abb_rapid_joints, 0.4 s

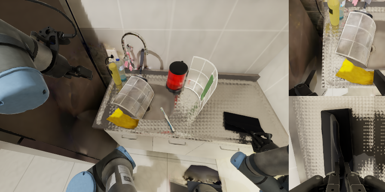R joints -132 -126 -147 51 124 68, 350 -553 42, 83 0 -56, -55 10 -83, 9. L joints -46 -55 -110 -84 71 40, 378 325 411, 47 0 -88, 0 -100 0, 88. Camera 77 5 745, 56 11 -82, 12 -99 -5
T_ROB_R: MoveAbsJ [-132.4,-126.1,-147.3,51.3,124.0,68.0], vmax, fine, tool0;
T_ROB_R: g_MoveTo 9.1;
T_ROB_L: MoveAbsJ [-45.6,-54.7,-110.4,-84.0,71.0,40.4], vmax, fine, tool0;
T_ROB_L: g_MoveTo 87.6;

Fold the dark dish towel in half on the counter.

T_ROB_R: MoveAbsJ [-132.3,-126.0,-147.4,51.3,124.0,68.0], vmax, fine, tool0;
T_ROB_R: g_MoveTo 38.5;
